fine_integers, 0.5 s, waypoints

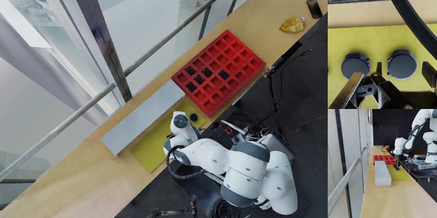R 476 126 32, 0 0 -100, 3 100 0, 64. Camera 341 362 1466, 20 -19 -96, -67 -74 1
47557,12562,3201,-455,-31401,54,6431

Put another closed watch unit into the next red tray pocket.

47772,12658,2989,130,-31374,44,6406
